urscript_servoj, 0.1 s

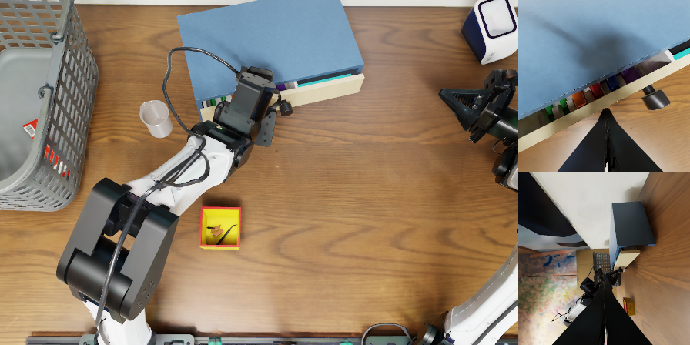R joints -29 125 60 67 -86 95, 444 -299 164, 54 84 -1, -2 0 -100, 0. L joints -28 110 68 -9 -9 -11, 441 49 88, 63 -15 -76, -23 -97 0, 0. Camera 33 39 898, 33 0 -94, 0 -100 0
servoj([-0.5135, 2.1834, 1.0475, 1.1749, -1.5055, 1.6543]) # right
rq_move(255) # right
servoj([-0.4879, 1.9126, 1.1861, -0.1550, -0.1512, -0.2001]) # left
rq_move(255) # left

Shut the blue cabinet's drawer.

servoj([-0.4498, 1.9732, 1.2730, -0.1672, -0.1308, -0.1561]) # left
